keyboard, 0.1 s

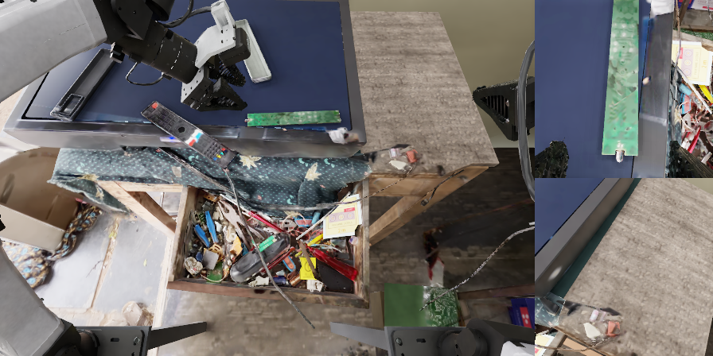R 310 256 260, -18 61 77, 90 -21 38, 94. L -52 363 343, 73 69 6, 7 1 -100, 54. Camera 554, -1 90 44, 100 1 0

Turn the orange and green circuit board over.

R> r1 L> x1
